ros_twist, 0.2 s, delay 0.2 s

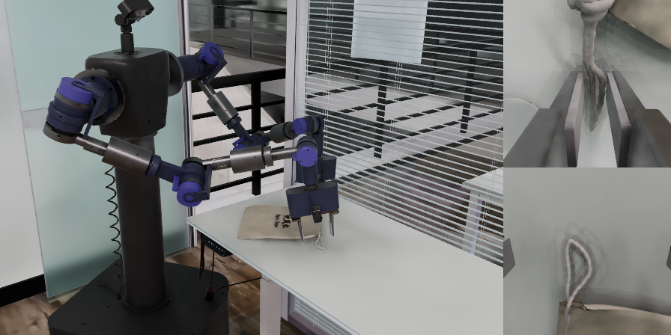R 638 -64 73, 12 10 -99, -89 -43 -15, 90. L 543 295 33, 0 0 -100, -79 -62 0, 13. Camera 977 -1620 878, -32 88 -34, 94 34 0

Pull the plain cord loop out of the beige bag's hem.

right_twist: {linear: {x: 0.001, y: 0.014, z: 0.001}, angular: {x: 0.00, y: 0.00, z: 0.00}}
right_gripper: {position: 0.090}
left_twist: {linear: {x: 0.000, y: 0.000, z: 0.000}, angular: {x: 0.00, y: 0.00, z: 0.00}}
left_gripper: {position: 0.000}
